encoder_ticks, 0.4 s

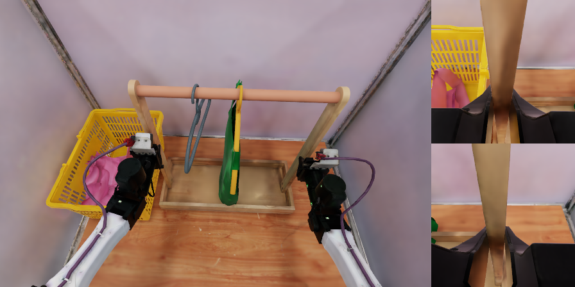R joints 3 80 55 22 3 0, 465 -295 285, 100 0 -7, 0 -100 0, 17. L joints -15 83 66 14 -13 0, 475 223 322, 100 -2 -6, -2 -100 -1, 17. Camera 50 -1 949, 58 2 -82, 4 -100 0
2080,2962,2673,2300,2078,2046,17,1883,2995,2798,2211,1896,2047,17

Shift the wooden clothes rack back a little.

2087,2936,2643,2328,2094,2046,0,1872,2966,2771,2231,1873,2052,0
